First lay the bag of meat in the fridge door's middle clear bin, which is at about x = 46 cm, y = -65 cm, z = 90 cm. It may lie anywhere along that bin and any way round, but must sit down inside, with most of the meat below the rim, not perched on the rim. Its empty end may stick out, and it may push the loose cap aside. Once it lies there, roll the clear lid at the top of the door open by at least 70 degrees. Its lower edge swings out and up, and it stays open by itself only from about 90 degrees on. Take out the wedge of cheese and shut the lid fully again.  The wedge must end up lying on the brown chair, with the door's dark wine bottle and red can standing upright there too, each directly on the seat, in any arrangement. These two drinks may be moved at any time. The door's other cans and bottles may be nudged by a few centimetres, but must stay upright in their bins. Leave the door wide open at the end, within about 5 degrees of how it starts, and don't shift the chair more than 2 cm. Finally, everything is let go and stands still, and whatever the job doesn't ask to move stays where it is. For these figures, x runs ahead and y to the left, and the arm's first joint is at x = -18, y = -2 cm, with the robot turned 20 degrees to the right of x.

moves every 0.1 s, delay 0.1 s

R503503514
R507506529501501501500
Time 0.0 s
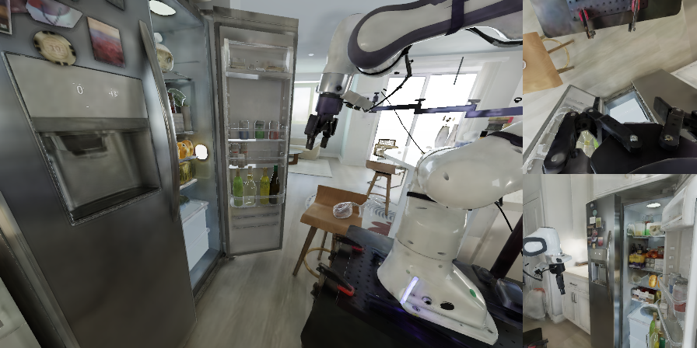C518 R548526393488599508427497432088e648462309

R510509543502502501500
R510509540
R510509542502501500493
R510509544502500499493
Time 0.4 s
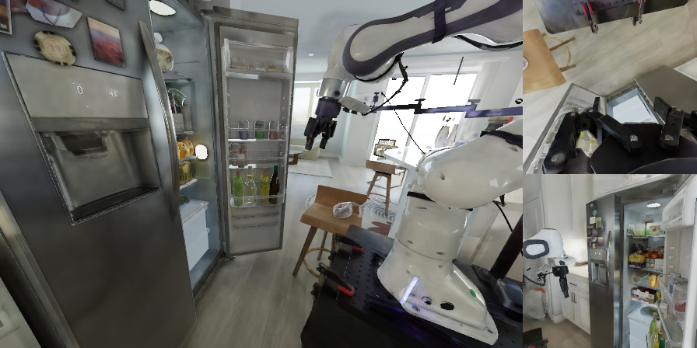C518 R550528403486599510425496434086e645460311

R511508549503500499495
R509505542
R509504544502500499500
R509504547503500500500
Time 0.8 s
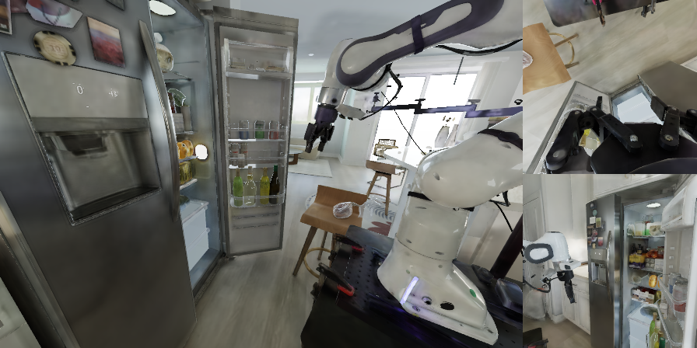C518 R553532414486598511424496435081e640456315

R511505552503501500500
R510504544
R510505545502500499492
R510505548503500499492
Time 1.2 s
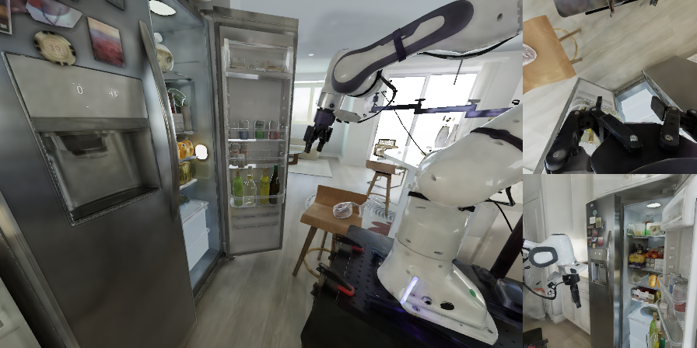C518 R556534425485598513423496436080e636453320

R511506553503500499494
R510505545
R512507545502501498500
R513508547503501498500
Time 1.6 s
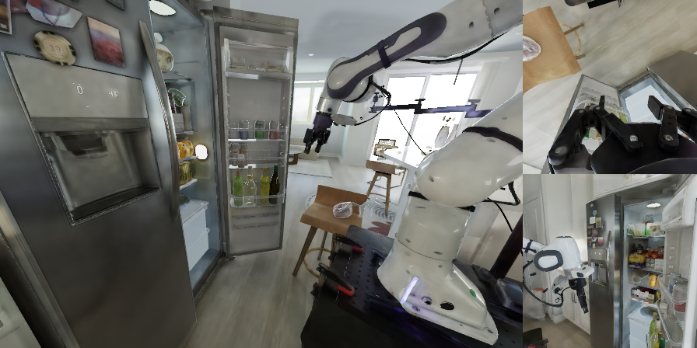C518 R558537437484598515422497437073e631449327

R515509551503501499500
R513506541
R515508541502500499493
R516509542502500499493
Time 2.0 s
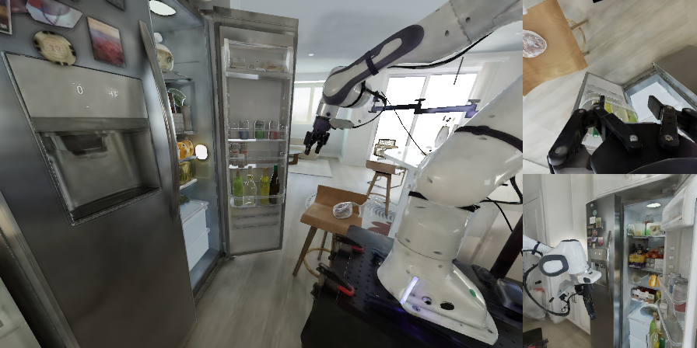C518 R562540448484597517421498439072e626447334

R518511545503501500495
R521514546
R522516546502502501500
R522515543
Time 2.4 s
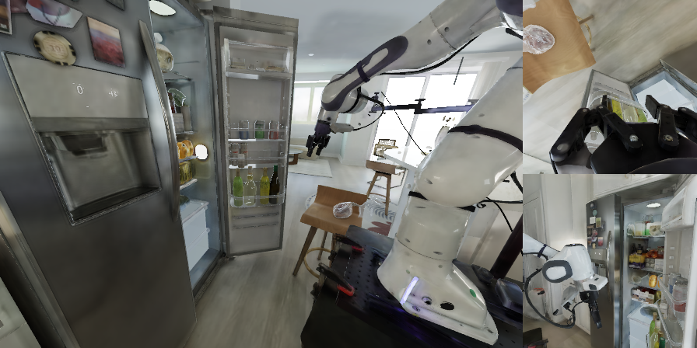C518 R569544459485597519420499441066e622446341

R524517542502502501494
R525518541503502501494
R525518538503502501495
R527519535
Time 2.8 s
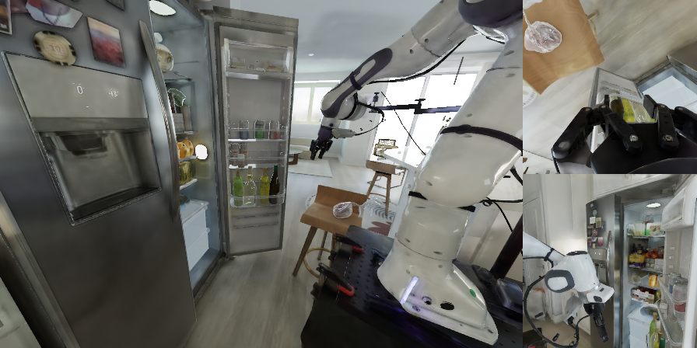C518 R577550469484596522418499443060e617446348

R529520533502502501500
R530520532502502501500
R532521530503502500500
R533523528503502500500
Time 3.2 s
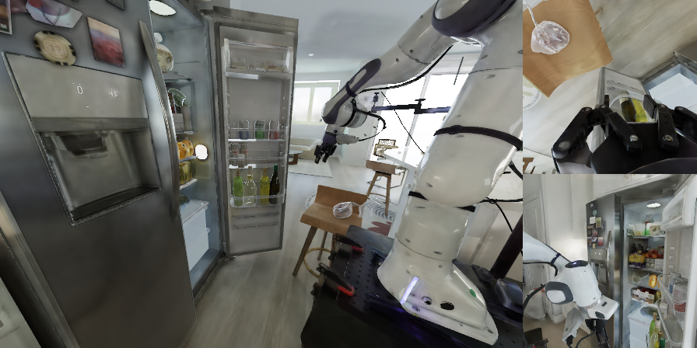C518 R586557476484596523416499446060e613446355

R534523527503502500500
R536524524503502500493
R538524522503502500493
R540525521503502500495
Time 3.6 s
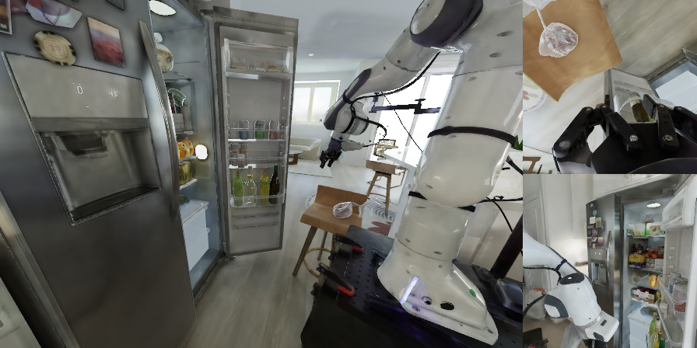C518 R596565481484595525414499449053e609447361

R531518518
R532518517502501499500
R533519517502501499500
R537522517503502500500
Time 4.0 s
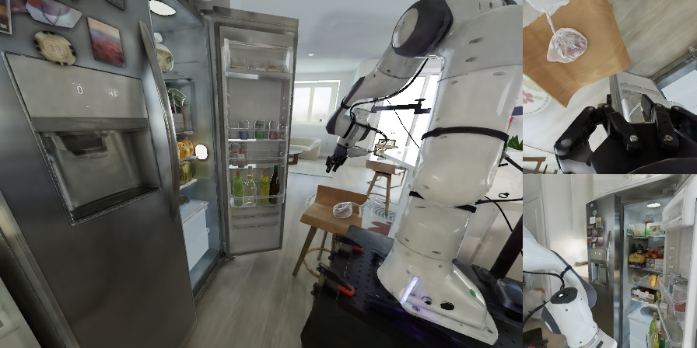C518 R606572484484595526413499451053e605449368

R532519515503502499500
R533520515503502499495
R533521516503501500495
R536524517503502500500
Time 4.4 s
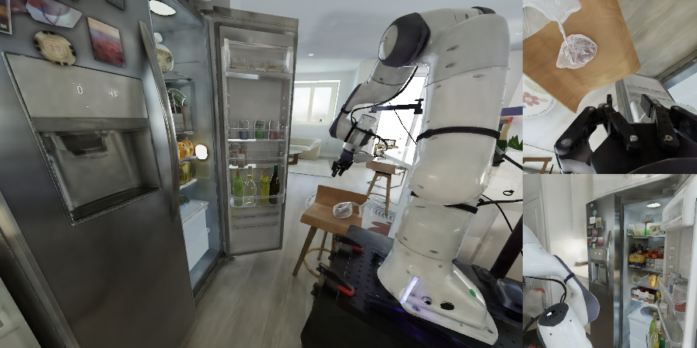C518 R616579485484595528412499453048e602452374

R531520516
R532521516
R532521517502501500500
R534523518503501501500
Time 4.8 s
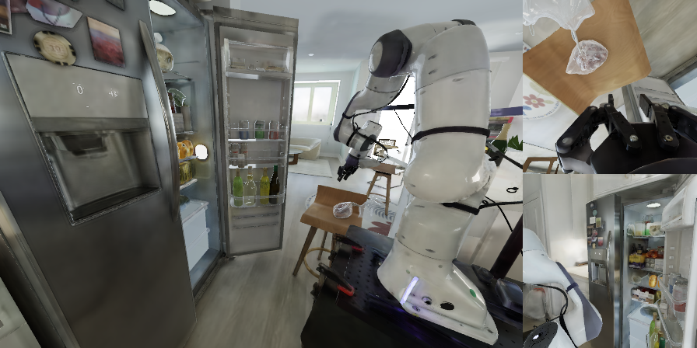C518 R625585487485594530410500456048e601455380

R529520516
R526518515502501501500
R521515514
R518513514
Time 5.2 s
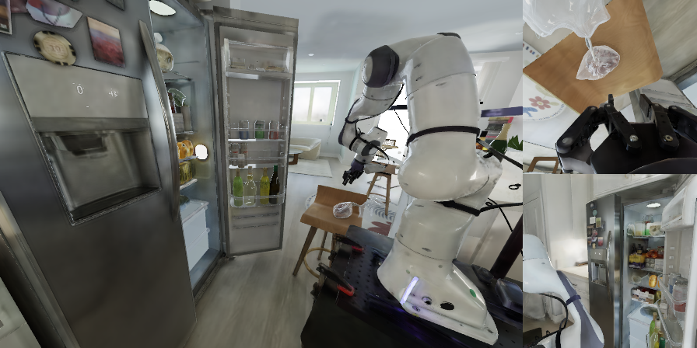C518 R636592489487594531409501458048e602460388

R515511513502500502500
R513508512502500502500
R510506511502500502500
R508505511502499502500
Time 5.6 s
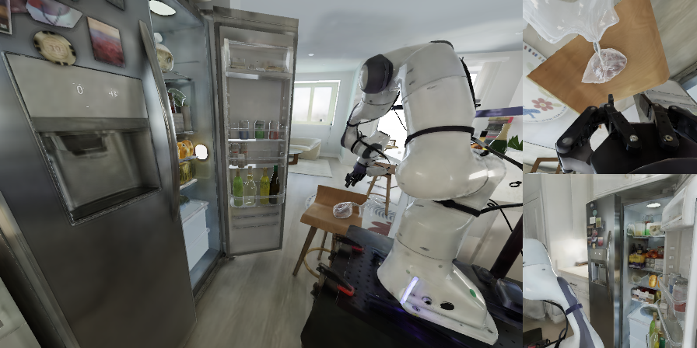C518 R640596491487594531409501460048e603463392

R507504510502499502500
R507504510502499502500
R507504509
R505502509
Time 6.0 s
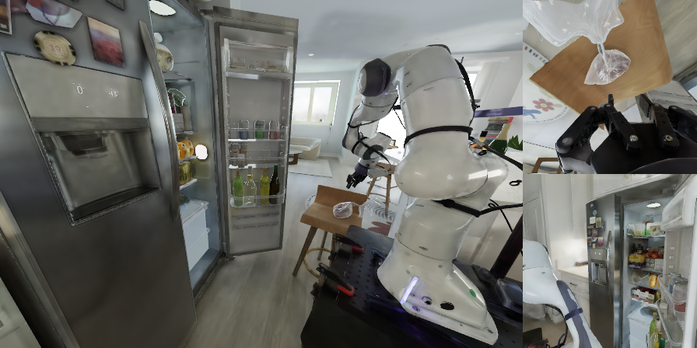C518 R642597491486594532408500460048e603464393

R503501508
R501499508
R500498507
R499498507
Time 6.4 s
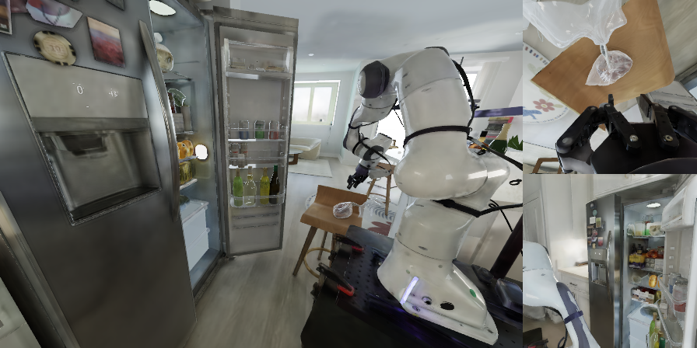C518 R644598492486594532408500460048e604465395

R499498507
R500498506
R501499504
hold
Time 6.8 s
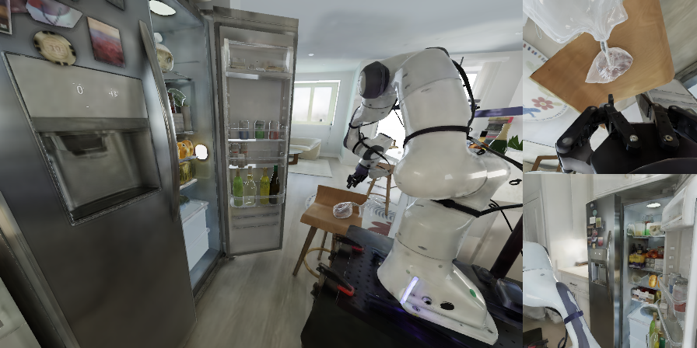C518 R644598493485593533409500459048e604465395

hold
hold
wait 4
R502507499507498503500
R505515500513496507500
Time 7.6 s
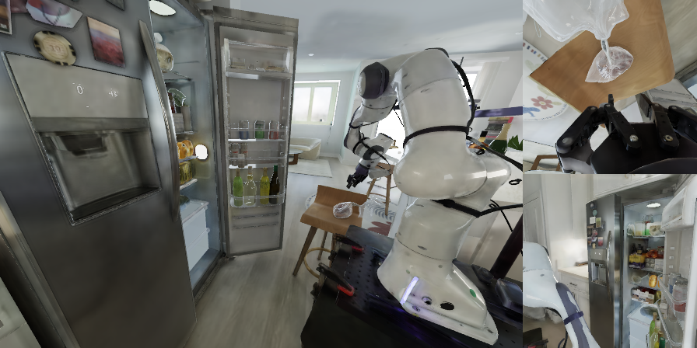C518 R643598494483592534409499458048e606466396

R510522498517494509500
R514525496518492510500
R513525498519492511500
R511523501520491511500
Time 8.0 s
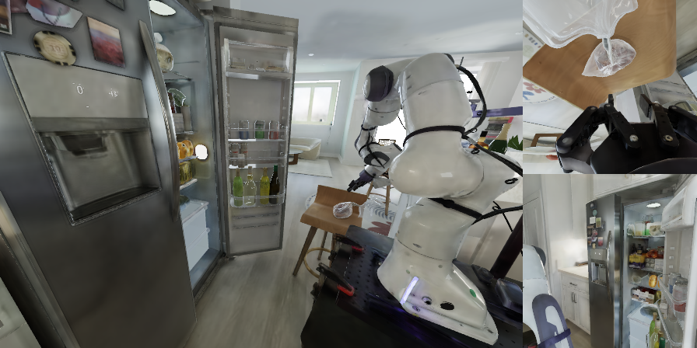C518 R645605493470582549412497452048e613469398

R510524503520492510500
R509525503520492510500
R508527503519492509500
R507529502518492509500
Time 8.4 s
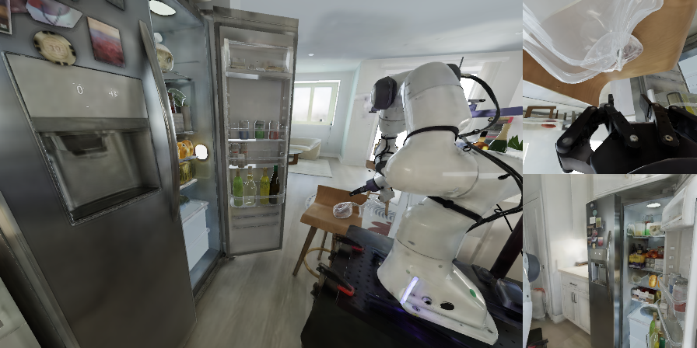C518 R648610493458567562416498446048e622475402

R504532504513494507500
R500534506509496505500
R497527506504497503500
R494524507502498501500
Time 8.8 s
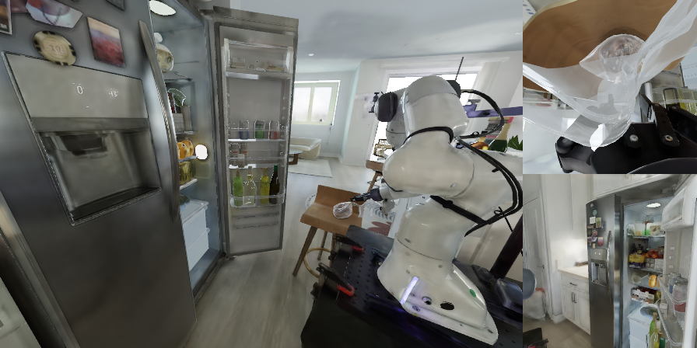C518 R650619494450553569419500441048e631485407

R493520506
R494518505e494516511
R495517503e493515510
R496514500
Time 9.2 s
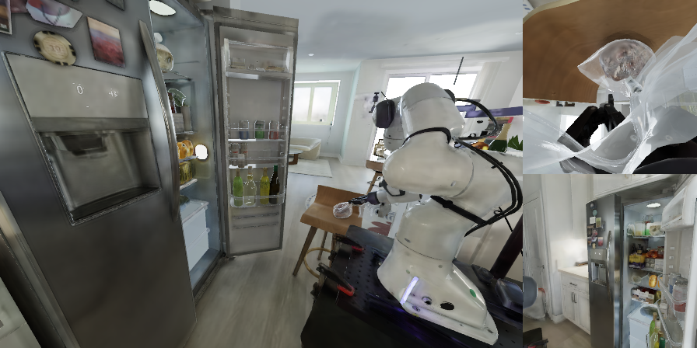C518 R649624497450551570419501441048e632490409

R496513499
R496512499
R496512499
R496513500
